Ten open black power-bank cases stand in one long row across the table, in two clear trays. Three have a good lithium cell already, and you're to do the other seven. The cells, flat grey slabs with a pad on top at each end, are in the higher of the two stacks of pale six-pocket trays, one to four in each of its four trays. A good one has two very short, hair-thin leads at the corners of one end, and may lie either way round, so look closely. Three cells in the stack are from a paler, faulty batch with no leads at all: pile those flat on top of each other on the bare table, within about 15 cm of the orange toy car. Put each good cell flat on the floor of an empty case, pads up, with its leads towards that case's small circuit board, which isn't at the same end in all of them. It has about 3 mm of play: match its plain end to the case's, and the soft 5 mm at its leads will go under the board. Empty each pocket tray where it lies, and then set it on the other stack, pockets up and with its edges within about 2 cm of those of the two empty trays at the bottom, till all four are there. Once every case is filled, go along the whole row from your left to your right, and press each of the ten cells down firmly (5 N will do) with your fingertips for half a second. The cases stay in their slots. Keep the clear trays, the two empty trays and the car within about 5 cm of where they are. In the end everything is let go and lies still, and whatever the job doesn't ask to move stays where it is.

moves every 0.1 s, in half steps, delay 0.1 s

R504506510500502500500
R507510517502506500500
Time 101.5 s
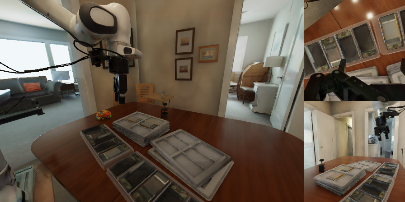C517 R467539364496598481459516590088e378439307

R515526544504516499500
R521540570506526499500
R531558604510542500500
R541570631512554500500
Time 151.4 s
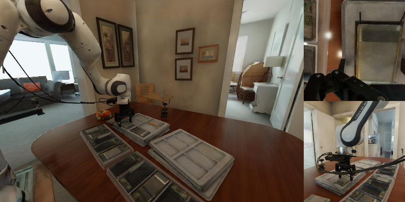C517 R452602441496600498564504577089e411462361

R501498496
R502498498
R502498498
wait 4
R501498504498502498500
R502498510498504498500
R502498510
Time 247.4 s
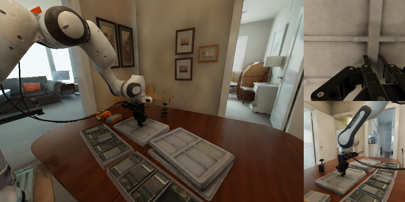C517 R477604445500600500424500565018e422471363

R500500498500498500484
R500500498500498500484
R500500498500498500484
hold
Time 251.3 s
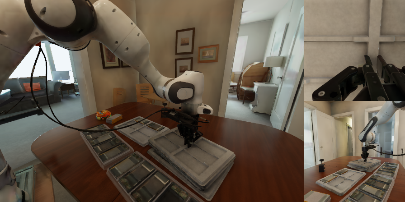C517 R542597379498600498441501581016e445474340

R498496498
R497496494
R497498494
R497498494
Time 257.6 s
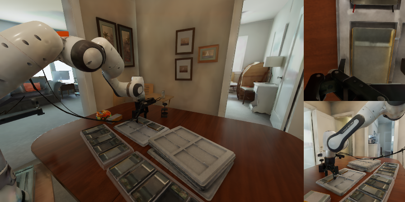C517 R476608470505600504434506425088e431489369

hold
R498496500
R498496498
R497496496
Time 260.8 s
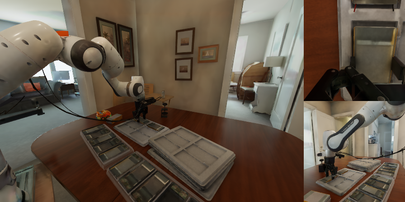C517 R477606471506600504433507426061e431487368

R514388423498524502490
R520412373497534505490
R523438338497540507490
R522462320499548506490
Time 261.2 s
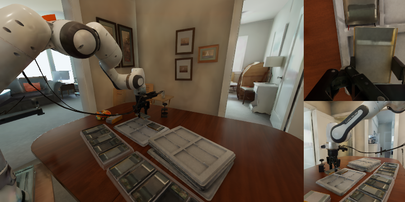C517 R481593461507600502424507435060e430476361

R522476316501552506490
R522482316501556506490
R520482321503558504490
R523478328503562504490
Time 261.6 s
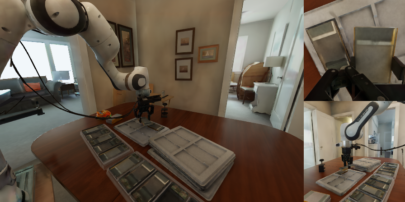C517 R486592433504600498410503457060e428464349

R524476332505564503490
R527474336505564503490
R531474337506564501490
R533474339506564501490
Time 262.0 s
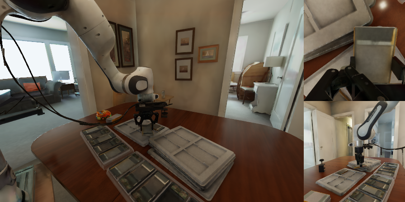C517 R492592402501600496400500491060e425455337

R533476341506566501490
R536476342506564501490
R538476346506564501490
R541476348508562501490
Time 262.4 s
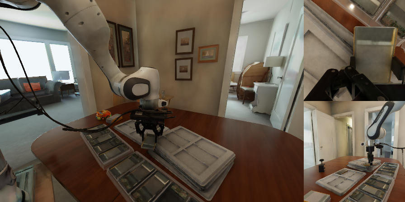C517 R496592378498600496402499520060e422451329

R543476349508560499490
R545478349508556499490
R547478349508554499490
R550482352508548497490
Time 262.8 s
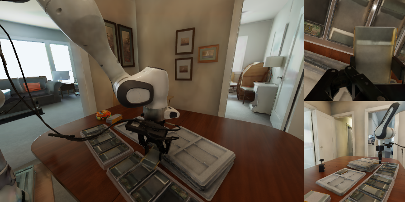C517 R501592351495600498412497548060e420448322

R552484356508544497490
R549498375506534497490
R546512392506524497490
R541530427506514497490
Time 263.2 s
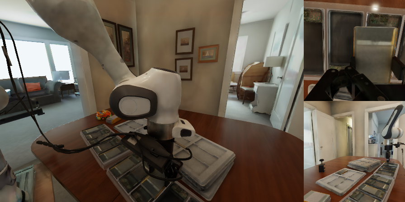C517 R505592327495600500426496567060e421448316

R541546453505506495490
R537546480505500495490
R536540496505498495490
R535522505504498497490
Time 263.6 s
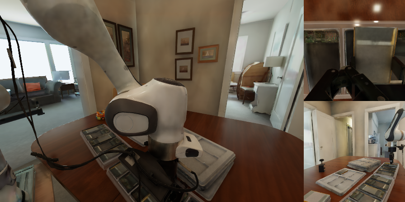C517 R505598318495600501429496571060e425450314

R537506506503498495490
R540496508503498495490
R542492508505498495490
R540492508505498495490
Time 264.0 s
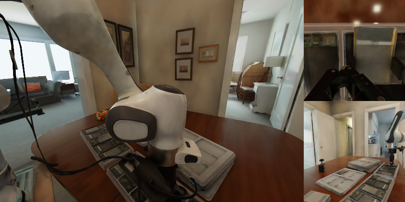C517 R505601317494600501429496571060e427451314

R540492508503498495490
R535494507
R523500504
R511504502
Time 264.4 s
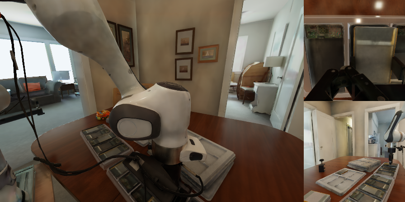C517 R510600318497600502429497570060e428452314

R500504502
R496502503
R496498503
R496496503
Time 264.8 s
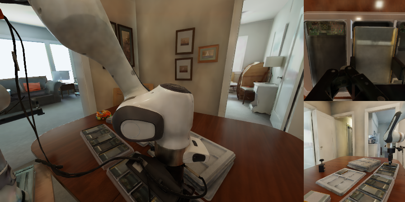C517 R510601318497600502429496570060e429453314

R496496501
R496496501
R496496499
R498496498
R498496498
R498496498
R498496498
R498496498
R498496498
R498496498
R498496500
hold
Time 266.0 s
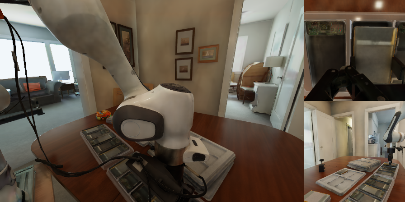C517 R510601318496600502428496570060e429452314

hold
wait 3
R496510499500498500490
R496516499
R496518499500496500490
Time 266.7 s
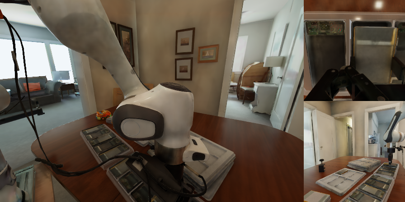C517 R510600318496600502428496570060e429452314

R500522498
R504526497
R506524499
R508522499
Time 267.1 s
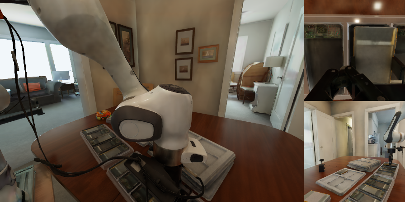C517 R509601318495600502428495570060e429452314

R510518498
R512516498
R512514496
R509512493
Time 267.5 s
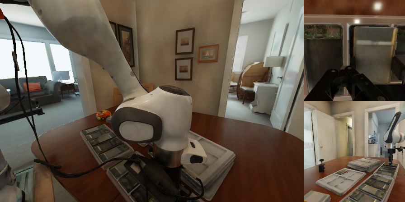C517 R509602318495600502428495569060e429453314

R505510491
R504506489
R505504491
R505502491
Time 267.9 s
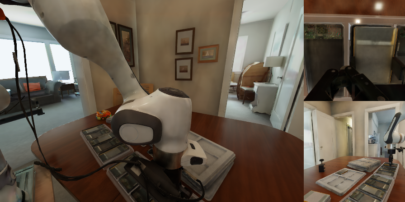C517 R509603318496600502427496569060e430453314

R505502493
R505502493
R505502493
R505502493
R504504497
hold
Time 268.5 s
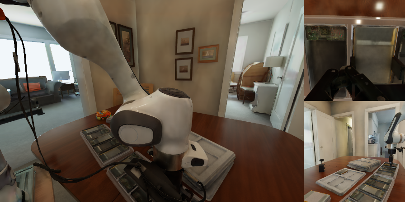C517 R509603316496600502427496568060e430453314

R501502504
R500502502
hold
hold
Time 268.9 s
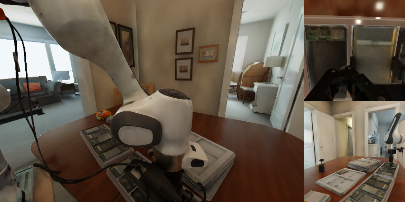C517 R509604317496600502427496568060e431453314

hold
R502498502500500500514
R502498502500500500511
R502498502500500500511
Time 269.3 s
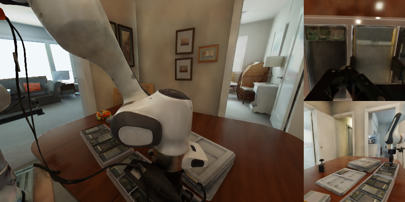C517 R509604317496600502427496568064e431454314

hold
hold
hold
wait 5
R498488502500502502517
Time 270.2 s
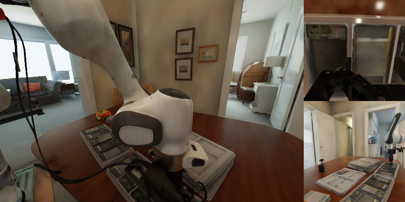C517 R510603317497600502427496568071e431453314

R497476505500506502517
R495452533500516502515
R494428562500524502505
R490428615500538500500
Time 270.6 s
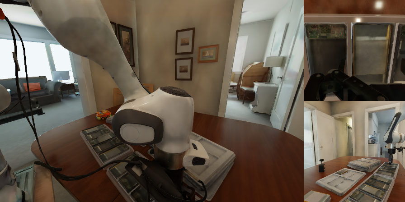C517 R510601318496600503430496571088e429453315

R486436656500548500500
R482458681500558502500
R479478688500564502500
R482490683500570502500
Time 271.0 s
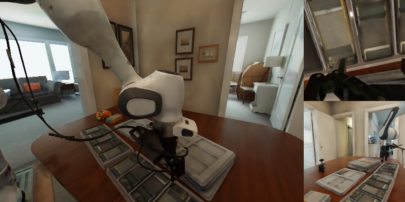C517 R510593341498600504448495585088e424450320

R488496678501574504500
R493500675501578504500
R500504676499580504500
R500508678499580504500
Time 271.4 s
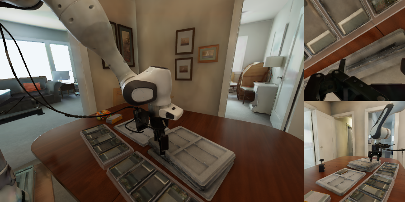C517 R507591369499600507482493598088e423451329

R502510680499580504500
R504512678496578503500
R506512677496576503500
R508512679496574503500
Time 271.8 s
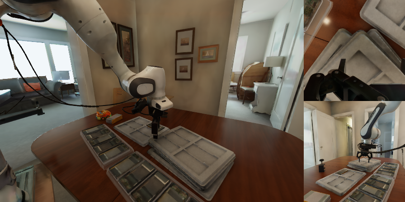C517 R504591401501600508526492596088e424457342

R508510681496570503500
R510518679496564503500
R512526676496558501500
R514552652496544501500
